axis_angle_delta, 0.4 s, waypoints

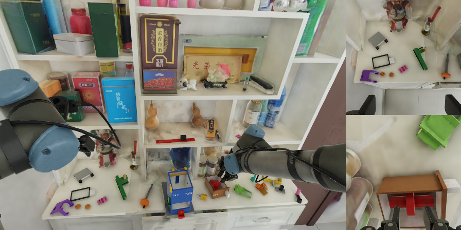R 538 -219 81, 2 30 -95, -99 -11 -6, 34. L 370 363 413, 46 -1 -89, -1 -100 1, 87. Camera -95 108 817, 86 -9 -50, -8 -100 3

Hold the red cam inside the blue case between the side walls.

right position: 0.1 0.4 -0.4; rotation: 0.03 0.84 -0.55 1.8; gripper: 3.4
